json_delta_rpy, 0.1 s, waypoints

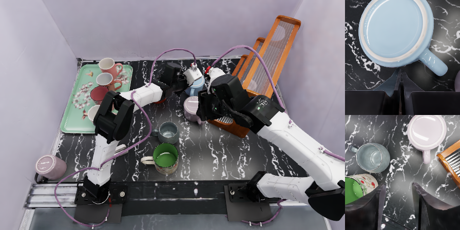R 248 -94 249, 63 38 -68, 38 -91 -15, 39. L 490 -44 77, 56 -61 -56, -82 -48 -30, 0. Camera -126 17 852, 51 0 -86, -1 -100 -1

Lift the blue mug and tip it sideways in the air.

{"right": {"rotation": {"roll": 0.1, "pitch": 0.0, "yaw": 0.0}, "grip": 0.45}, "left": {"position": {"x": 0.1, "y": 3.3, "z": -21.3}, "rotation": {"roll": 0.7, "pitch": 0.0, "yaw": -0.5}}}
